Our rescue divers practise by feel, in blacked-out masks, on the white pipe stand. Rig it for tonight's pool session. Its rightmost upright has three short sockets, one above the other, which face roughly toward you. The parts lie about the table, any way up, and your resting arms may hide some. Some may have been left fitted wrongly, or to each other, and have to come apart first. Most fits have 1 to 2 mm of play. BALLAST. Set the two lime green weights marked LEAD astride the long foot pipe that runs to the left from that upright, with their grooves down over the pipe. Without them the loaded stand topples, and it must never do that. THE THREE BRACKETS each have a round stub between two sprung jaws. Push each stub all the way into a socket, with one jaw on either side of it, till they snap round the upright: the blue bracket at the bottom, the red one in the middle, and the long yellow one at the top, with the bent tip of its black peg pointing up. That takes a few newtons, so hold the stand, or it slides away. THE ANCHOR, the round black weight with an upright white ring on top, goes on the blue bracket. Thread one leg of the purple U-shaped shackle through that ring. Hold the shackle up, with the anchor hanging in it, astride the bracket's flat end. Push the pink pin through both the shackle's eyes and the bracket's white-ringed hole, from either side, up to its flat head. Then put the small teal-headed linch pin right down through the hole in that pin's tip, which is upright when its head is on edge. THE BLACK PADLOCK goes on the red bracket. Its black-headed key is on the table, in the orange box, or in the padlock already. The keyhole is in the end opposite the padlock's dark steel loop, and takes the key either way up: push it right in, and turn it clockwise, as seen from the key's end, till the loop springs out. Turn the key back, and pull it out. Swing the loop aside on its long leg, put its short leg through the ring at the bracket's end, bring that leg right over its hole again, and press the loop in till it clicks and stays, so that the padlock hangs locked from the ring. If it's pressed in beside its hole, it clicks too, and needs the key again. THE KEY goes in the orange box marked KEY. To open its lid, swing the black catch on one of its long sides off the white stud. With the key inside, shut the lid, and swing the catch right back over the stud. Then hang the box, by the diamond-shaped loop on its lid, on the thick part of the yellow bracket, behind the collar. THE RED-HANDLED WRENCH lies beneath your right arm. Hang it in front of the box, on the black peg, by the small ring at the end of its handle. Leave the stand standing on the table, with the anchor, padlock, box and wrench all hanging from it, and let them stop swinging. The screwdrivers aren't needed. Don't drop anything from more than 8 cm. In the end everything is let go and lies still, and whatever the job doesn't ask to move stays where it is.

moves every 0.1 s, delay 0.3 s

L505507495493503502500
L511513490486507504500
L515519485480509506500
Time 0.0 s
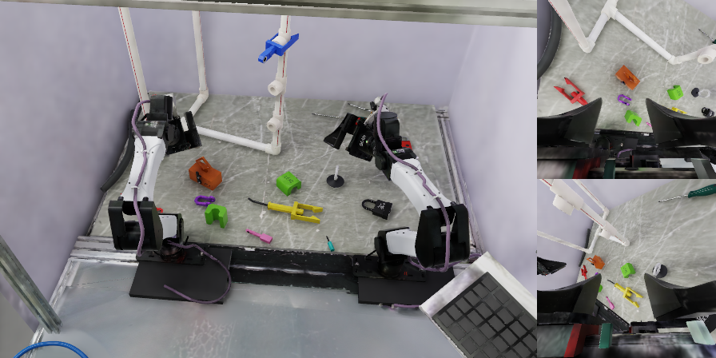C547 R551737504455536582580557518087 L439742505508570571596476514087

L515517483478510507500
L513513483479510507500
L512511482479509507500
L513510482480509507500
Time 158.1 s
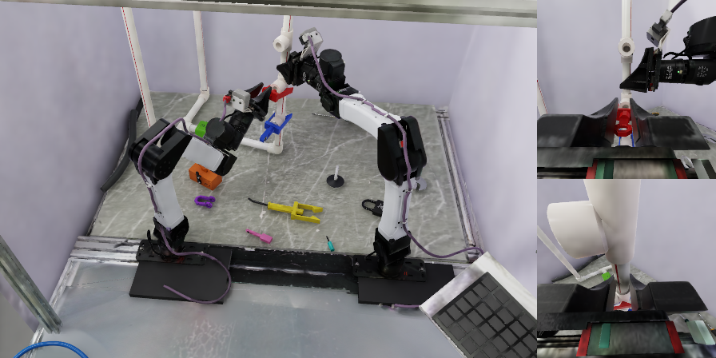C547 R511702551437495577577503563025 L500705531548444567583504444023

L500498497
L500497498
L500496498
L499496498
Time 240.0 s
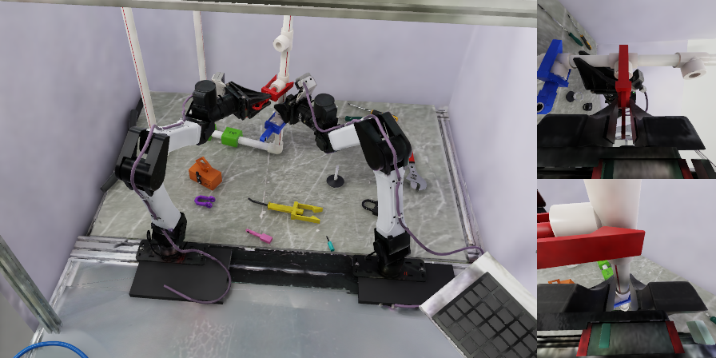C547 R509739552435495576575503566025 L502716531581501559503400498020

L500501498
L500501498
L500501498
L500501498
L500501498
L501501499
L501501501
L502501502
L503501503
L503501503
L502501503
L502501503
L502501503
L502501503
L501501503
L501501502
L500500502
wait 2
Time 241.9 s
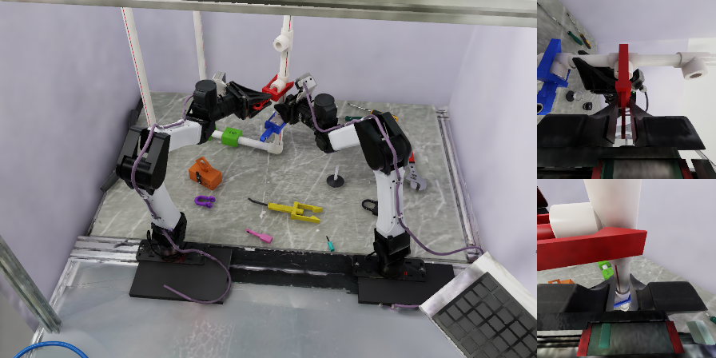C547 R509739552435495576575503566025 L503716531581501558503400498020

hold
L501500503
L502500505
L503500506
L503500506
L503499504
L502499501
hold
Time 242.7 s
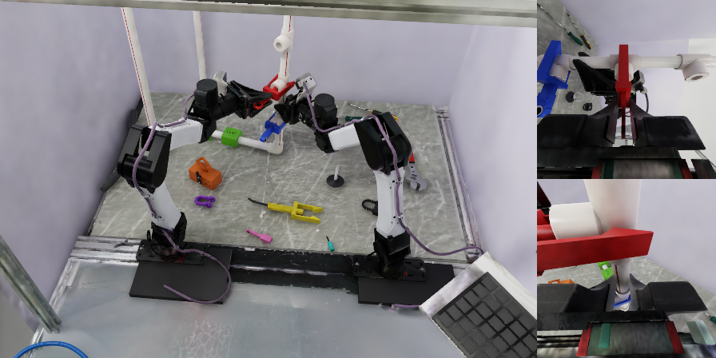C547 R509739552435495576576503566025 L504716533581502559504400498020

hold
L502499502
L504499504
L505499506
L506499507
L505499507
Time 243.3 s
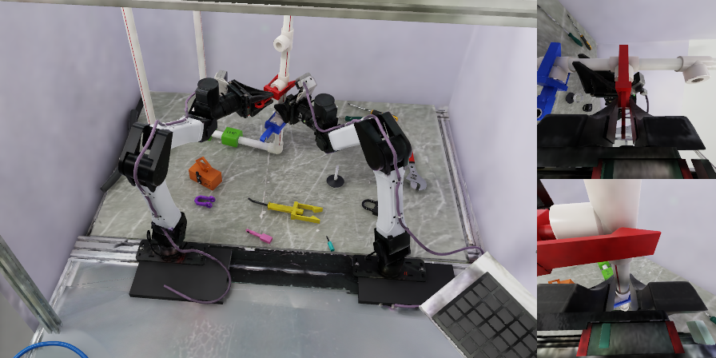C547 R509739552435495576576503565025 L504716534581502559504400498020

L505499507
L503500504
L502499503
L502500502
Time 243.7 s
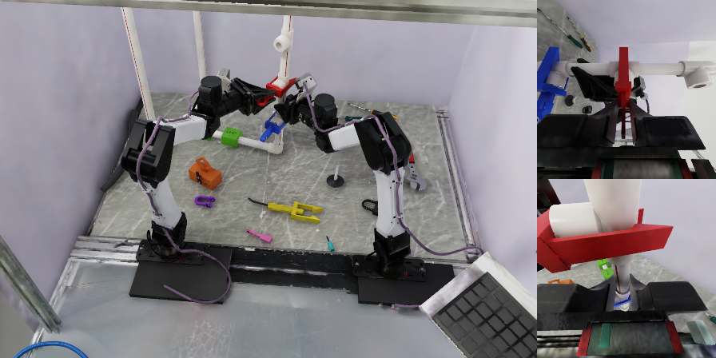C547 R509739552435495576576503565025 L506716536581502559504400498020

L502500502
L502500501
L502499501
L502499502
L501499502
L501500501
L501499501
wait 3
L501500501500500499514
L501500501500500499514
L501499501500500499513
hold
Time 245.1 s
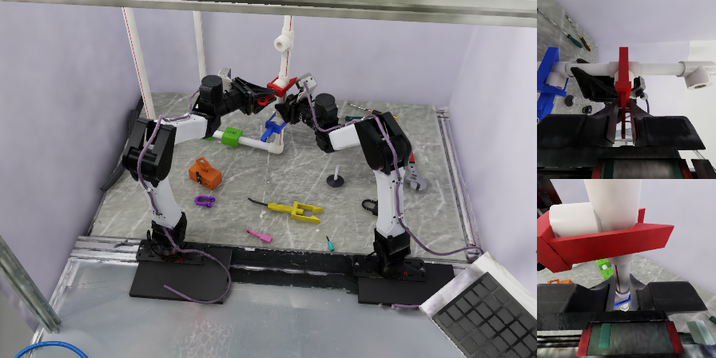C547 R510739552435495576576503565025 L506716536581502558504400498020

L497499499
L497500499
L498500499
L499500498
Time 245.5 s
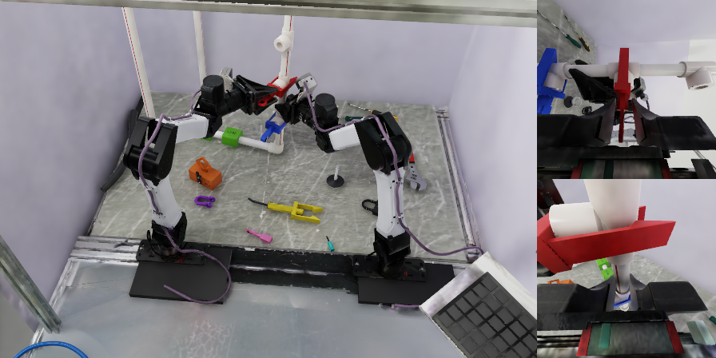C547 R510739552435495576576503565025 L507716537581501558503400497032

L499500498
L499500498
L499500498
hold
hold
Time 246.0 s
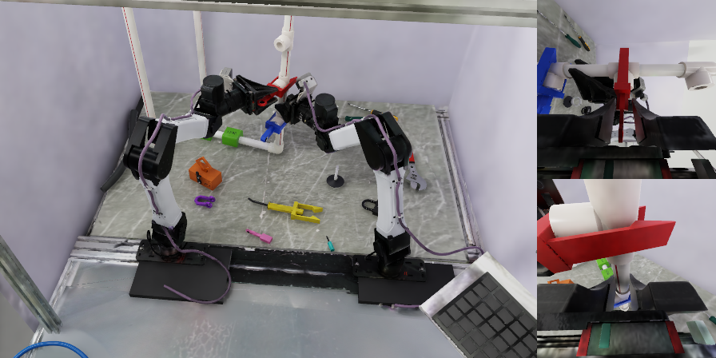C547 R510739552435495576576503565025 L507716537581501558503400498032

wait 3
L500503499
L500504500
L500504500
L500504500
R499500500500500500532 L500504500
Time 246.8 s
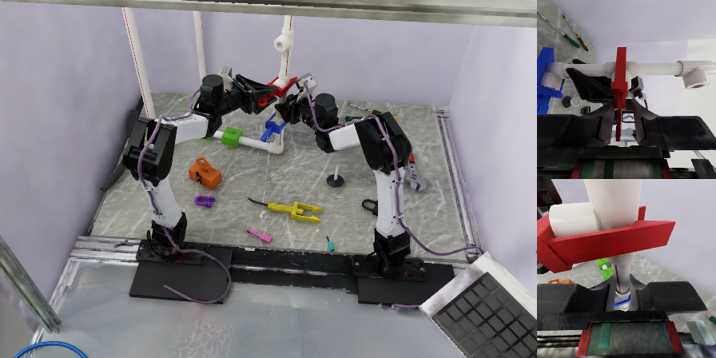C547 R510739552435495576576503565025 L507715536581500558502400497032

R499500500500500500533 L500504500
R500500500500500500530 L500503500
hold
R502500501498500503500
R502500501498500503500
R502500501498500503500
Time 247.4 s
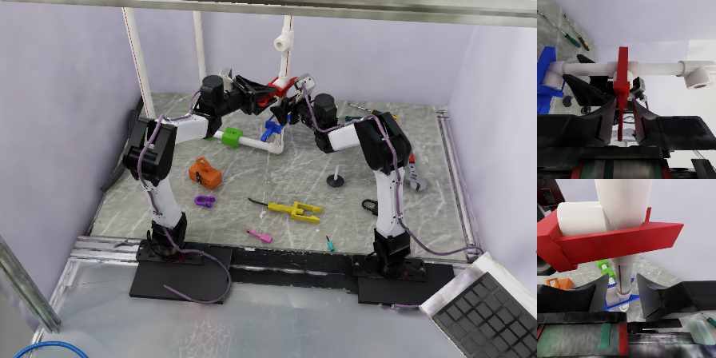C547 R509739552434495575575500566056 L507716536581501558503400498032

hold
R502500501
R502501501
hold
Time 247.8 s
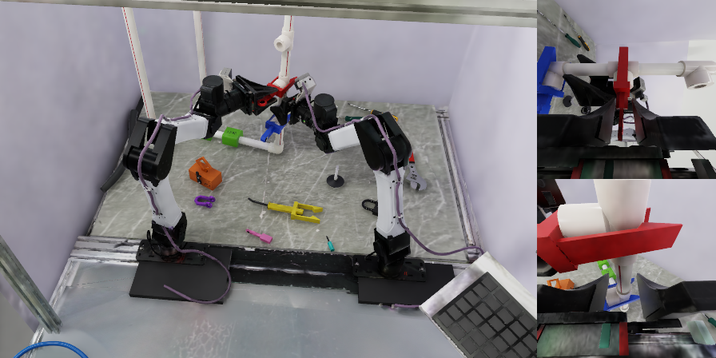C547 R509738551434495575575502566056 L507716536581501558503400498032

hold
hold
hold
R511503489500501499524 L488500502
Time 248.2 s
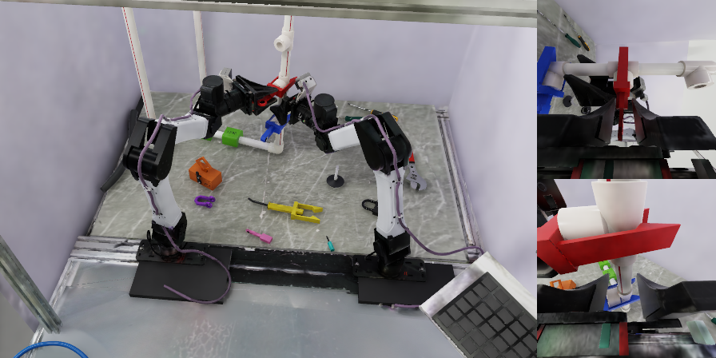C547 R509738551434494575575503566056 L507716536581501558503400498032

R521504479500501499524 L476499504501499501500
R525503475500501499518 L472499505
R523498471501498498500 L468496504
R518498467502495497500 L470495500502502501500
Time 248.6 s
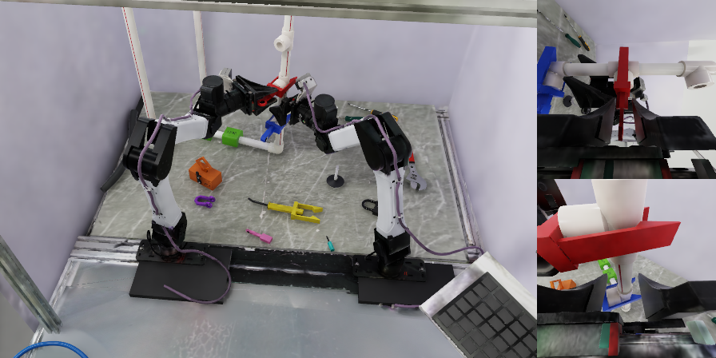C547 R511741549434497575575504566079 L506716537581502559503400499032

R514505465501493495500 L473496498501504501500
R509516462499491492500 L481498497501504501500
R505521463498489490500 L491499494501504501500
R502526462497487489500 L499500493501504501500
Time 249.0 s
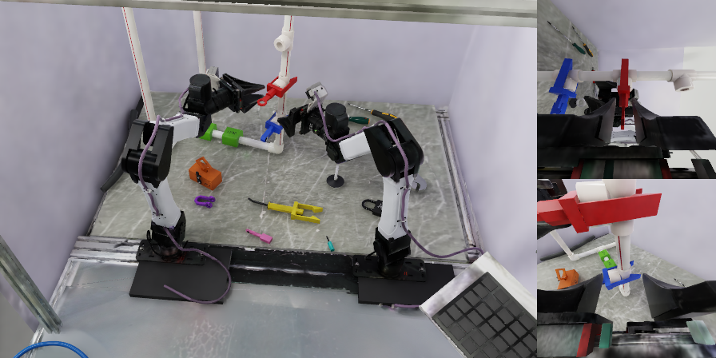C547 R518742539434499575575504566080 L495715540579501562502400498032

R501531460495486488500 L500499494501503501500
R501534458495486487500 L499498495
R501536457494486486500 L499498496
R502536456494486486500 L499498496
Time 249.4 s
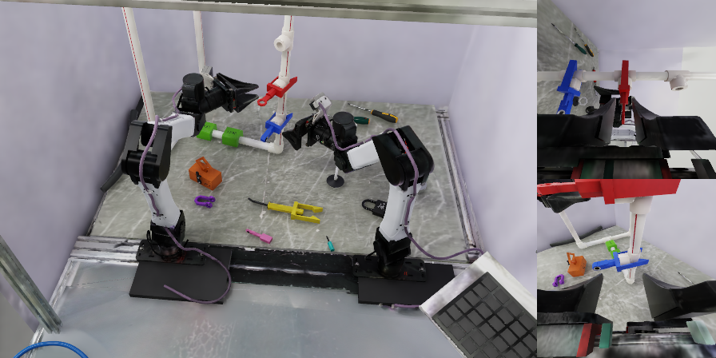C547 R520746529427504568568500573080 L493716540580501560502400499032

R502537455493485486500 L498499498
R503537456493486486500
R502539454492485486500 L498501501
R502540453492485486500 L499501501
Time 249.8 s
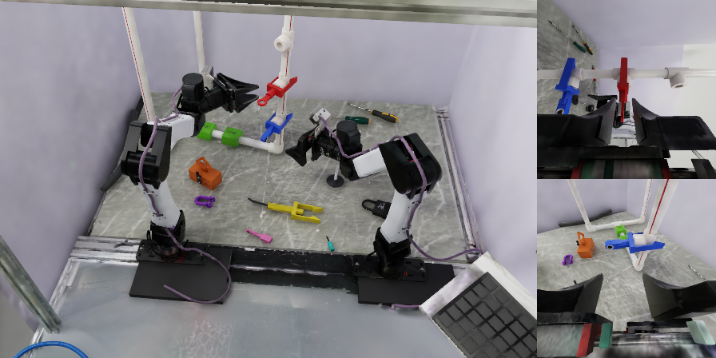C547 R522753518421514560560497580080 L493715538581501559503400497032

R501540451492484486500
R500541449492484486500
R500540449492483486500
R501538451492484487500
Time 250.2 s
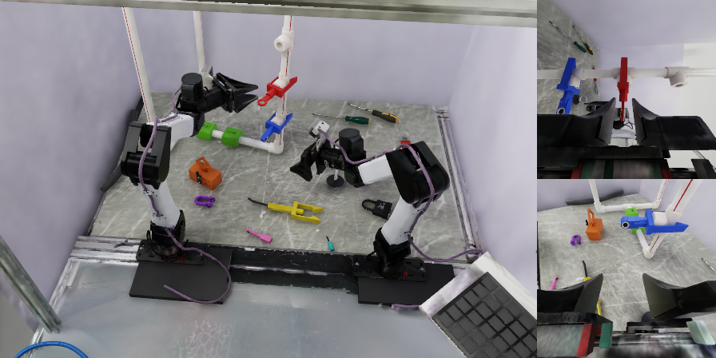C547 R523761507418526551552495586080 L493715538581501559503400497032

R501531461493487489500
R501528465493488491500
R501525468494489492500
R501525468494490492500
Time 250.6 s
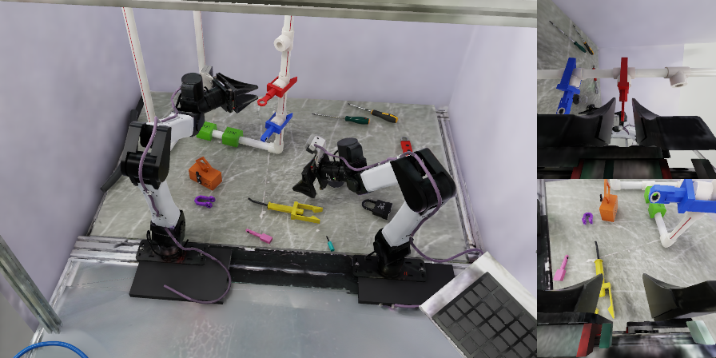C547 R524769496416536540541494591080 L493715538581501559503400497032

R501522469494490493500
R500519473495491494500
R501517476495492495500
R501517477495492495500
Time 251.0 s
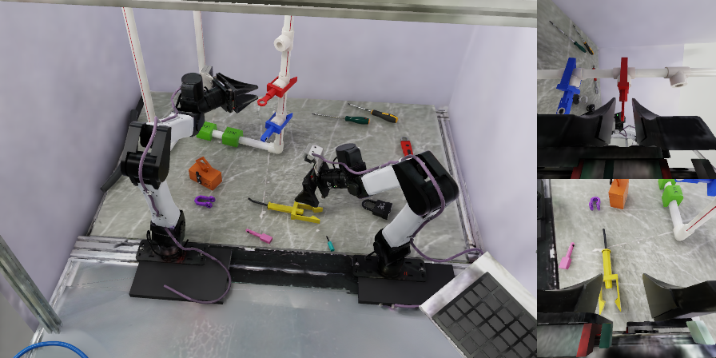C547 R524773490416542535536495593080 L493715538581501559503400497032

R501516477495492495500
R500515477495492495500
R500515478495492496500
R500514480495493496500
